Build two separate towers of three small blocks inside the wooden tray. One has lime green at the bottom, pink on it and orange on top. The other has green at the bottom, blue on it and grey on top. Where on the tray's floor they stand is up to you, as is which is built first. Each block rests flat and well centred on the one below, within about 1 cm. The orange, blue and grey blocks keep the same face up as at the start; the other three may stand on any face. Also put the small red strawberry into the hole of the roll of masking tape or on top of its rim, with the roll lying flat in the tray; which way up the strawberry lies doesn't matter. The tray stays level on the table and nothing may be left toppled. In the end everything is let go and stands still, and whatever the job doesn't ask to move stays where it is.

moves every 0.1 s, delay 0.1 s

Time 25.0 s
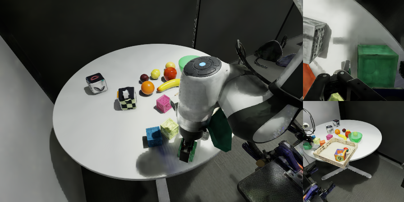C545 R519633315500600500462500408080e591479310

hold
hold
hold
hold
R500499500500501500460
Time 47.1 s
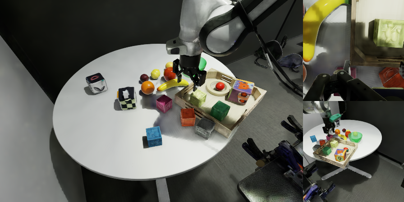C545 R525614377500600502569501427080e608481325

R463505493497504501500
R465508495497505501500
R465509496497505500500
R467509496497505500500
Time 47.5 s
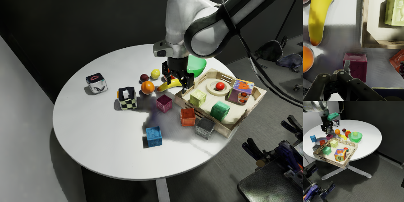C545 R514614375500600502569501427080e602485326

R474507497498504500500
R480508498498504500500
R486508499498504500500
R489509500498504500500
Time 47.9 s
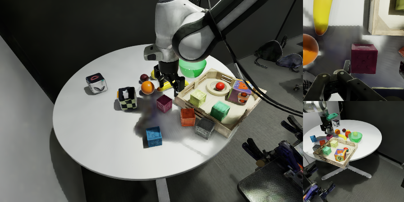C545 R506617374500600501568501427080e598490327

R490508500499504500500
R491508500499504500500
R491507499499504500500
R491506499499503500500
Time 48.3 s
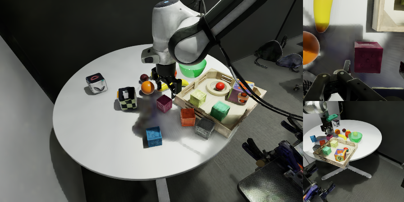C545 R504620374500600500568500427080e596493328

R492505500499503499500
R494503500500503499500
R496502501500503499500
R498500501500503500500
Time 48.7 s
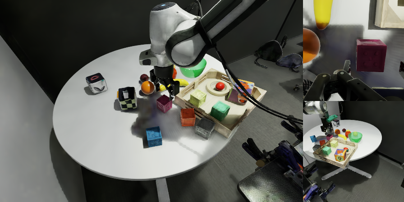C545 R502621373500600500568500427080e594495329

R499499501500503500500
R499499501500503500500
R499499501500503500500
hold
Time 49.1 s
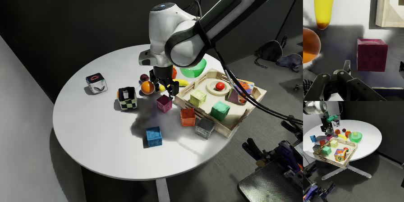C545 R502621373500600500567500426080e594495329

hold
hold
hold
hold
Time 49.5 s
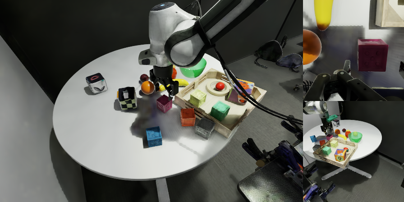C545 R502621374500600500566500425080e594495329

R501510499
R501518499500498500500
R501523499
R499524500
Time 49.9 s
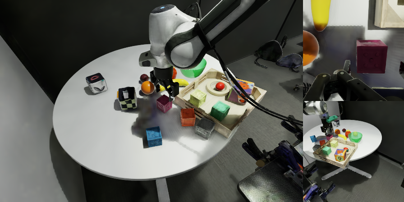C545 R502623373501600499566499425080e593496329

R497521502
R496516503
R495513503
R495510503
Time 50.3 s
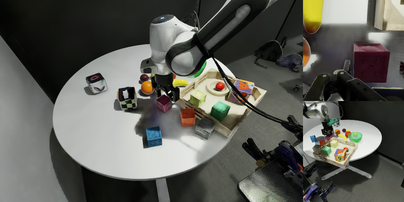C545 R503630373502600499567498426080e592500330

R495510503
R496510503
R496509503
R496507503
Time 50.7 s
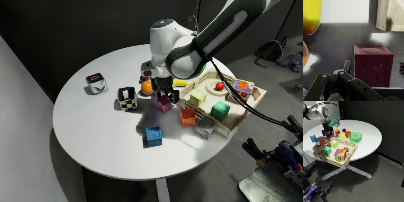C545 R503632373502600499567498426080e591502331

R496504503
R496501503
R496500503
R496500502
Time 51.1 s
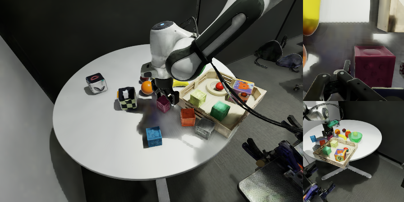C545 R503634373502600499567498426080e591502331

R498500501
hold
hold
hold
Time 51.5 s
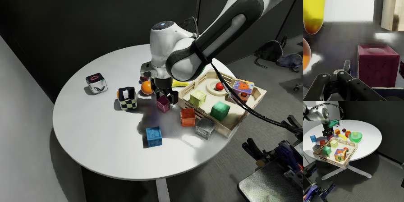C545 R502634374500600500567500426080e591503331

R502501499
R502500499
R502500499
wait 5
R501499500500500500460
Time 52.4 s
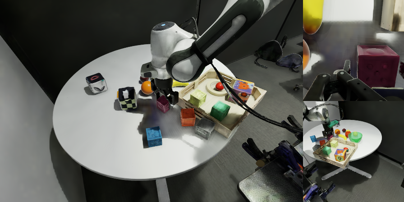C545 R502634373500600500567500426080e591503331

R501499500500500500460
R501499500500500500460
R501499500500500500460
R501499500500500500460
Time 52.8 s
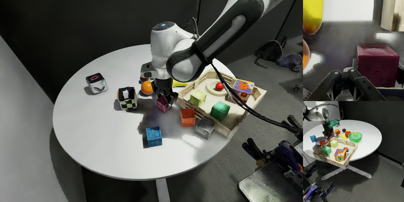C545 R502634373500600500567500426052e591503331

R501499500499500500460
R501499500499500500460
R501499500499500500460
hold
